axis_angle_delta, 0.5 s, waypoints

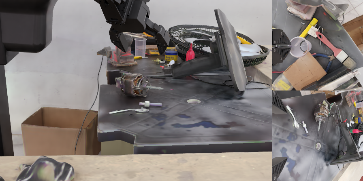R 327 -295 232, 30 64 -71, 91 -42 0, 96. L 407 692 178, 2 3 -100, 59 81 3, 4. Camera 232 -1278 428, 7 95 -30, 100 -7 0

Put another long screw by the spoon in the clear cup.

right position: 0.0 0.0 0.0; rotation: -0.45 0.08 -0.89 0.1; gripper: 9.6
left position: -0.5 0.7 -2.2; rotation: 0.08 -0.22 0.97 0.5; gripper: 0.0
